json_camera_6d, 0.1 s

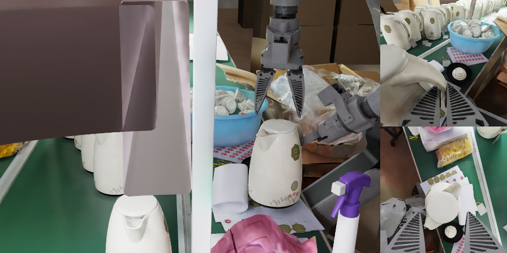R 226 -40 1211, 1 92 38, -97 -9 23, 98. L 296 50 1312, -54 39 75, 71 -26 65, 12. Camera 714, 0 -93 -38
{"right": {"position": [0.226, -0.040, 1.211], "rotation": [-0.244, 0.371, -0.896, -0.970, -0.087, 0.228], "gripper": 0.098}, "left": {"position": [0.296, 0.050, 1.312], "rotation": [-0.452, -0.881, 0.141, 0.713, -0.261, 0.650], "gripper": 0.012}}

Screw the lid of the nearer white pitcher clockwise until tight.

{"right": {"position": [0.220, -0.070, 1.222], "rotation": [-0.241, 0.369, -0.898, -0.971, -0.090, 0.223], "gripper": 0.098}, "left": {"position": [0.296, 0.051, 1.312], "rotation": [-0.451, -0.881, 0.141, 0.713, -0.261, 0.650], "gripper": 0.000}}
